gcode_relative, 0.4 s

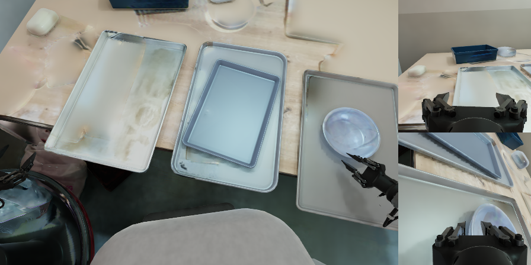R 294 -588 79, 79 23 -57, 61 -42 67, 31. L 415 452 219, 90 -36 -26, -38 -92 -3, 89. Camera 101 -40 926, 39 -5 -92, -13 -99 0

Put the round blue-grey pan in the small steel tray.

T1 G91 G1 X30.3 Y-7.1 Z-33.8 A0.0 B0.0 C0.0 S29.6
